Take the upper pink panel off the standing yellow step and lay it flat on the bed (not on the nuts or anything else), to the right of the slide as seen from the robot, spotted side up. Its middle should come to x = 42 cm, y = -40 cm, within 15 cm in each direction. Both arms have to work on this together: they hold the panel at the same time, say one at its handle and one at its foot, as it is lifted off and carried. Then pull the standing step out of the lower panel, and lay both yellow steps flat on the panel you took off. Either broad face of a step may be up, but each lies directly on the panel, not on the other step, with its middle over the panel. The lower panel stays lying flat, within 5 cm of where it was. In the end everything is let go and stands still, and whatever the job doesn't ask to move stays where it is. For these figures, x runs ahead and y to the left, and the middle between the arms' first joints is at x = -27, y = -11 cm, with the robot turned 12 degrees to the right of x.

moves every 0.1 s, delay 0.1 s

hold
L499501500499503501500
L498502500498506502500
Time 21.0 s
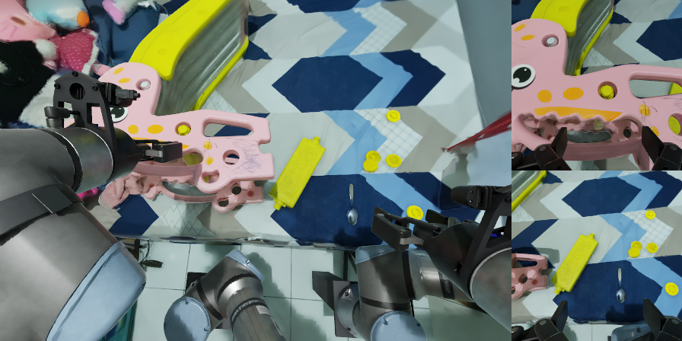C573 R561602263500587549600503494088 L446601296505587549600499492087

L496503499497510504500
L494503499496514506500
L492504498495517507500
L491505498493521508500
L490507497492525509500
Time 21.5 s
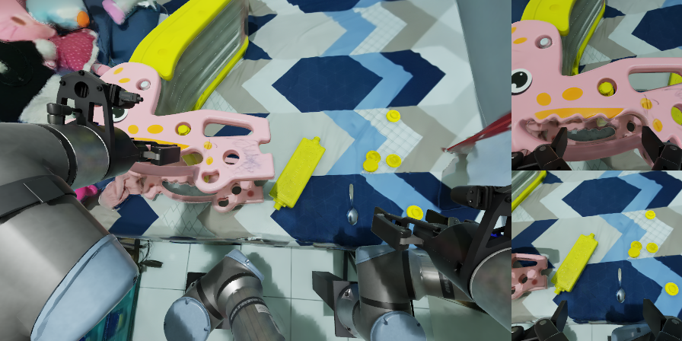C573 R561602263500587549600503494088 L445602296506589546598503481087

L489507497492529509500
L488508496491532509500
L488508496491535509500
L487508495491537509500
L487508494491540508500
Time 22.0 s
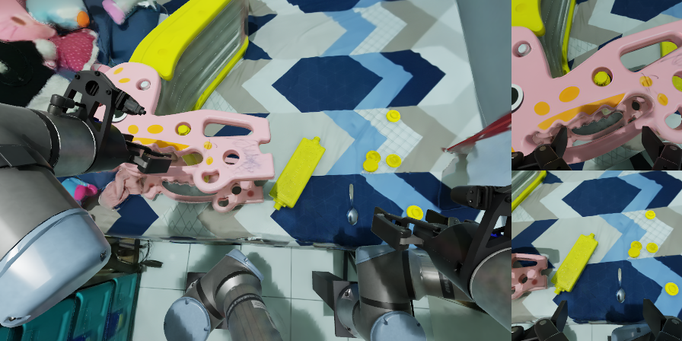C573 R561602263500587549600503494088 L442604295510593535587509452087

L487508494491541507500
L487508493492542505500
L487508493492543504500
L487507493493543503500
L487507492493542501500
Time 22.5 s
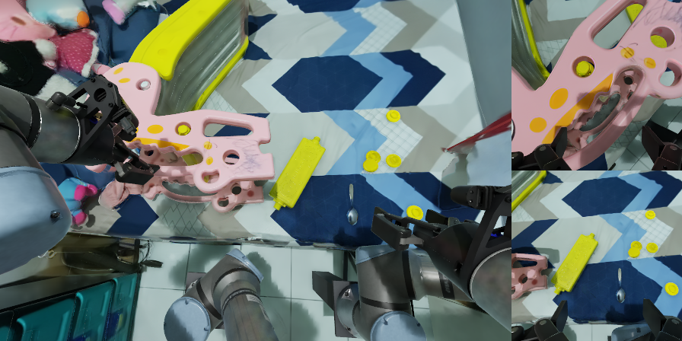C573 R561602263500587549600503494088 L438607293516597521559508419087

L488506492494541500500
L488505492495539499500
L489504493496537498500
L490504493496535498500
L491503494497532497500
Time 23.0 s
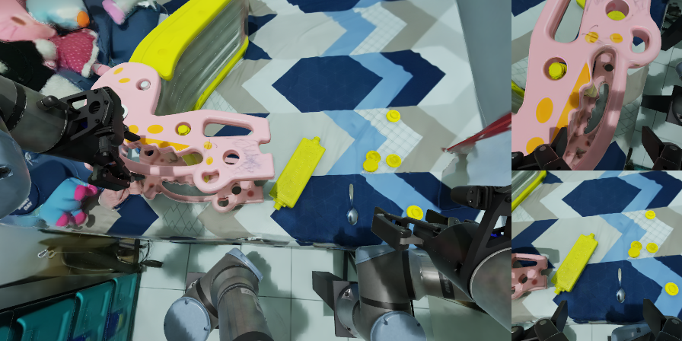C573 R561602263500587549600503494088 L435609291521597507521502402087

L492502495497528497500
L493502496498523497500
L495501496498519497500
L496501497499513498500
L497500498499509499500
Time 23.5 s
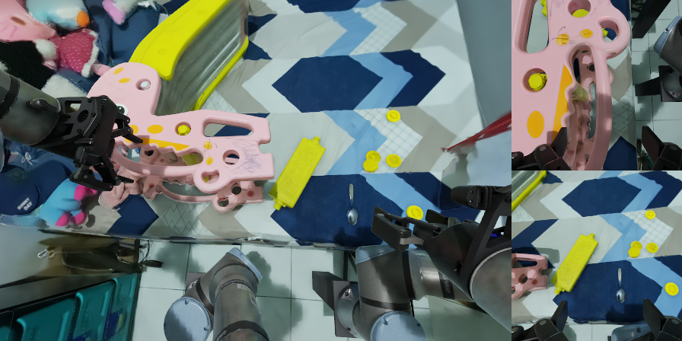C573 R561602263500587549600503494088 L432610289525597498493500400087

L498500499500505499500
hold
hold
hold
hold
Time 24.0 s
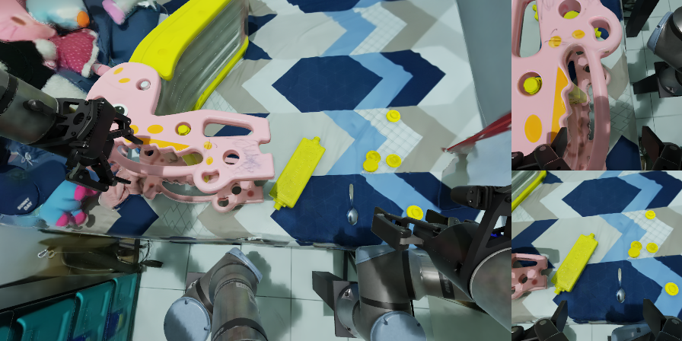C573 R561602263500587549600503494088 L432610289526597496487499401087

R497499499499502501500
R489495497497506503500
R476490494494513507500
R459484493491522511500
R440480494488531515500
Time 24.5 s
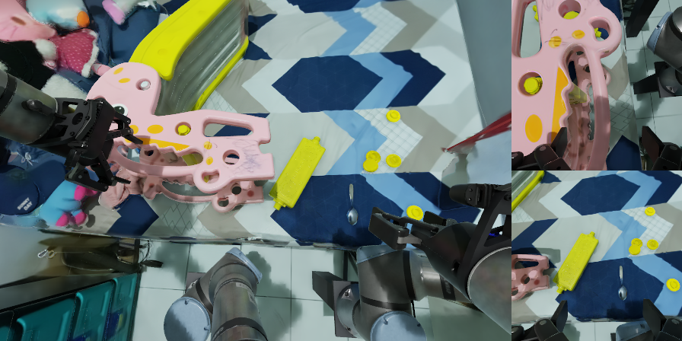C573 R559601262500588547599505489088 L432610289526596496487500401087

R420478500485540519500
R401479510482547522500
R385483526480553525500
R372490545479557527500
R399495542483544521500
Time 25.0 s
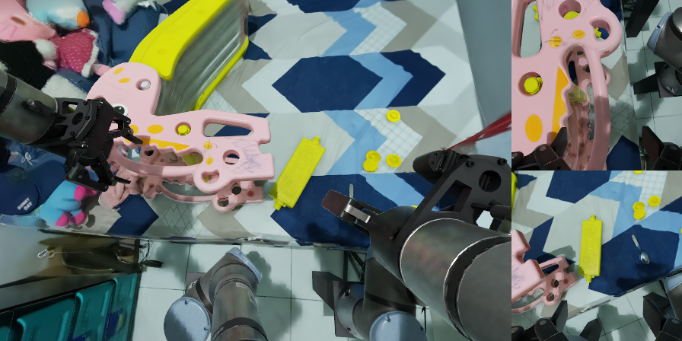C573 R534595262499595531584518448088 L432610289526596496487499401087

R396503559483546521500
R397511576482547522500
R419511565486537517500
R417518582485540519500
R421526596485541520500
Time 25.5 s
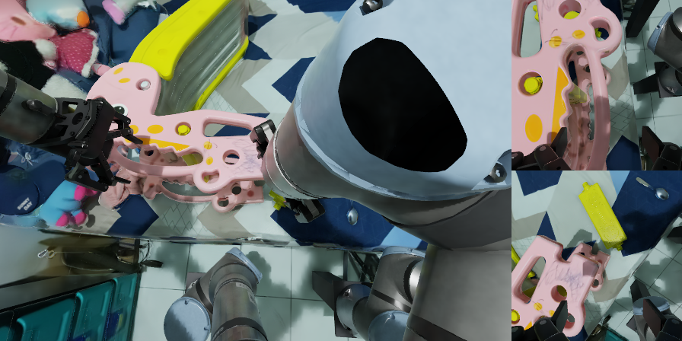C573 R502596279489598516545519413088 L432610289526596496487499401087

R439522579488533516500
R443528590487534517500
R450532594487533516500
R457535597487532516500
R465535590488529514500
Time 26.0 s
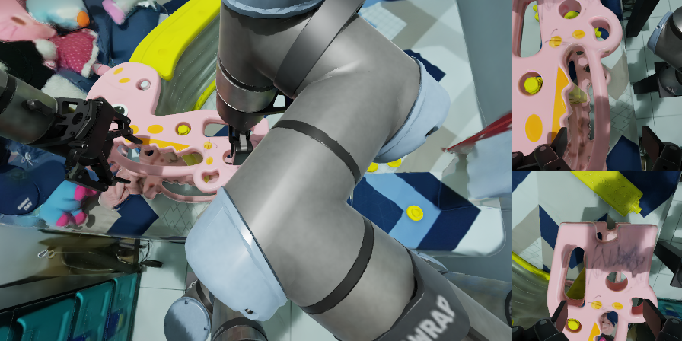C573 R482603304476597508507510401088 L432610289526596496487500401087

R476529572491522511500
R485520548494515507500
R492512529497509504500
R496506515498505502500
R498503508
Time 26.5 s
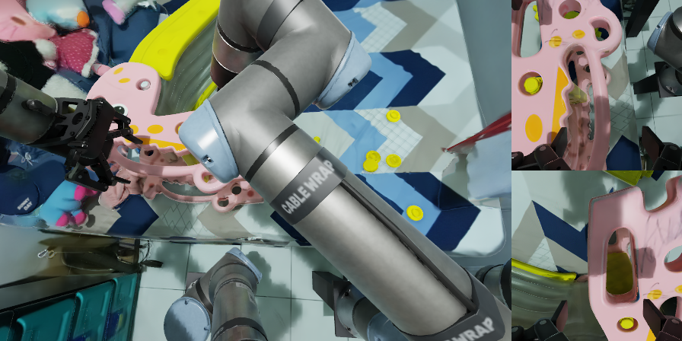C573 R475610323468594506485501401088 L432610289526596496487500401087

R499501504
R500501502
hold
hold
hold
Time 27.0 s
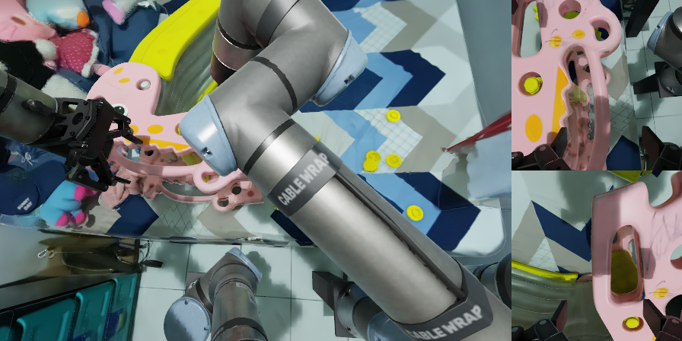C573 R474611325467594506483500401088 L432610289526596496487500401087

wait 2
R500502500500500500461 L501502500500500500460
R500505500500500500461 L501505500500500500460
R500509500500500500461 L502509500500500500460
R500512500 L502512500
R500516500500500500470 L502516500500500500472
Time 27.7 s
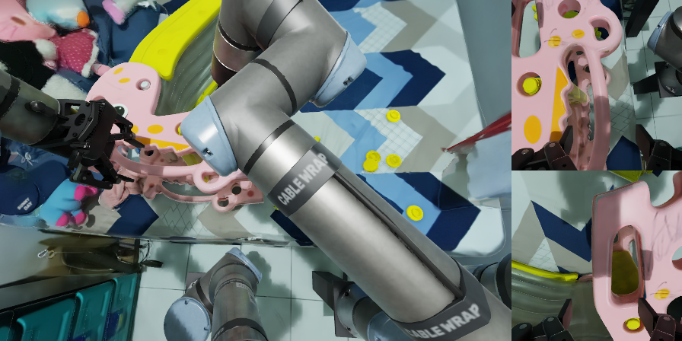C573 R474612325467594506483500402072 L432611289526596496487499401068

R500519500500500500484 L501519500500500500487
R500522500 L500522500
R500520500 L500521500
R500521500 L500522500
R500522500 L500522500
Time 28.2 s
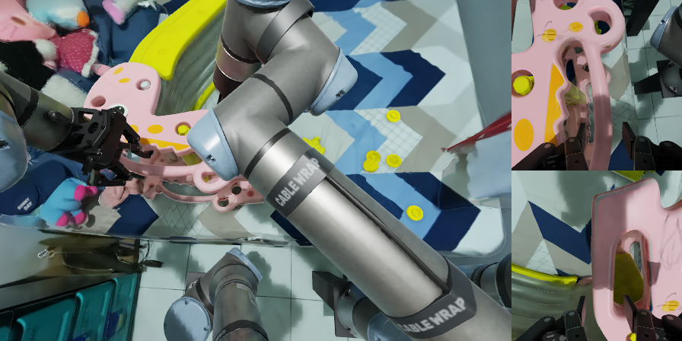C573 R474618325467594506483500402049 L432616289526596496487499401047

R501521499 L500522500
R501519499 L500519500
R501516499 L500516500
R500511500500500500460 L500511500500500500460
R500506500500500500460 L500507500500500500460
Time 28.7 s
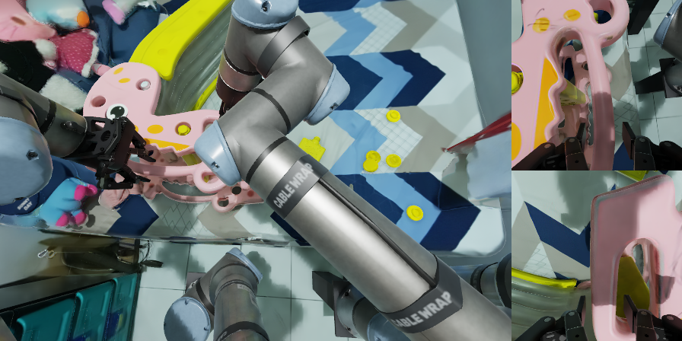C573 R474624325467594506483500402049 L432622289526596496487499401047

R500503500500500500460 L500503500500500500460
hold
R500501500500500500461 L500500500500500500464
R500501500500500500470 L500500500500500500473
R500501500500500500470 L500500500500500500473
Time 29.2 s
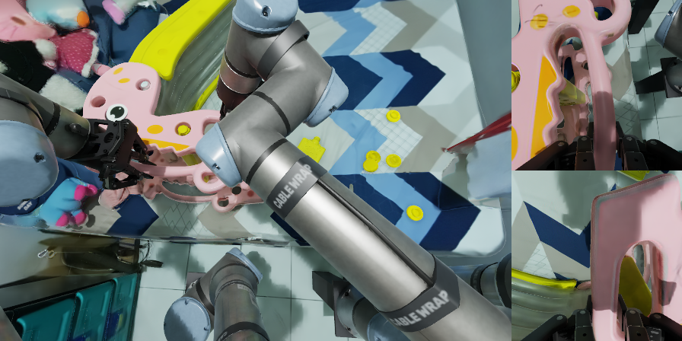C573 R474625325467594506483500402030 L432624289526596496487499401026

R500501500500500500470 L500500500500500500473
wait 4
R501499499 L500498500
R501497499 L500496500
R501492499 L500491500
R501487499 L500486500
R500479500 L500478500
R500473500 L500473501
R500468500 L500468501
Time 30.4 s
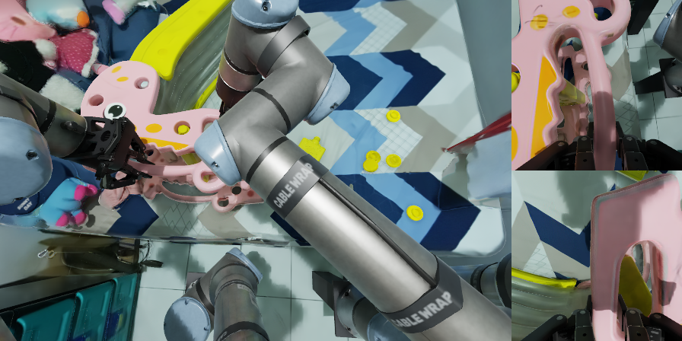C573 R474623325467594506483500402030 L432621289526596496487499401026

R500465500 L500465501
R501465500 L500465500
R501466500 L500466500
R500474500 L500474500
R500482500 L500482500
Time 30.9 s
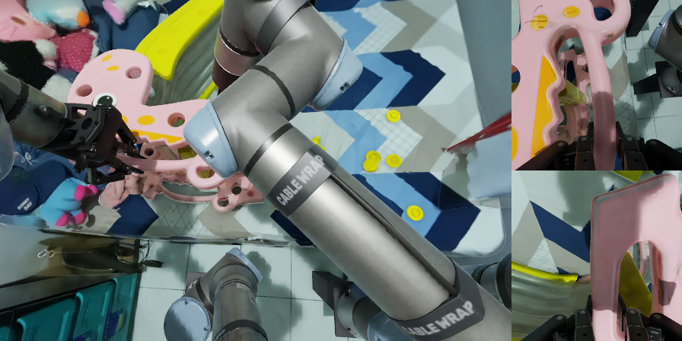C573 R474613325467594506483500402030 L432612289526596496486499401026

R500489500 L499489501
R500494500 L499494501
R500497500 L500497501
L500499500
hold
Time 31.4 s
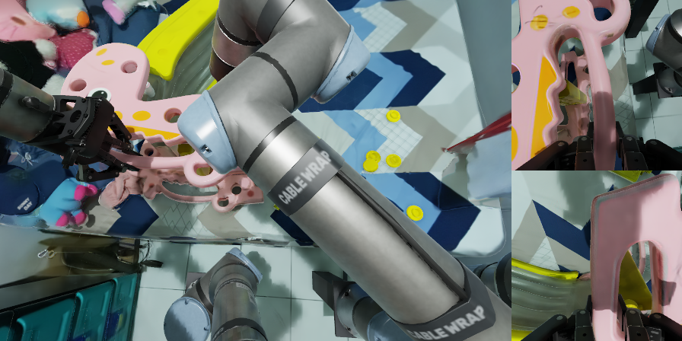C573 R474609325467594506483500402030 L432608289526596496486499401026

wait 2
R505501503 L505501504
R511501506 L509501507
R516500509 L514501510
R519500510 L517501512
R521500511 L519501514
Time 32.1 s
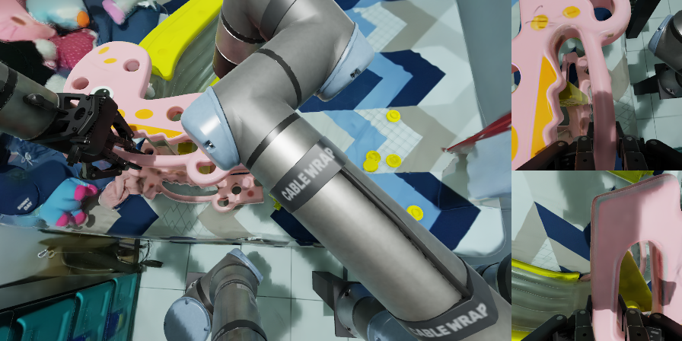C573 R476609326467594506483500402030 L434608290526596496486500401026

R521500512 L519500514
R522499512500501500490 L520500515500501500490
R521499512 L519500514
R521499512 L519500514
R521499512 L519500514
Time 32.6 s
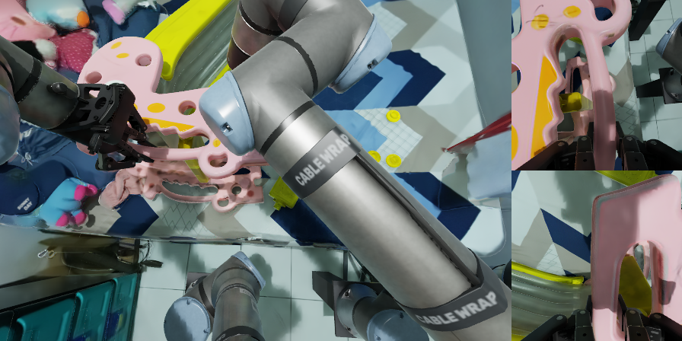C573 R482610330467594506482500402030 L440608294526596496486499401026

R521499513500501500490 L520500514499501500490
R521499513 L520500515
R521499513 L520500515
R521499513500501499490 L520500515500501500490
R521499513 L520500514
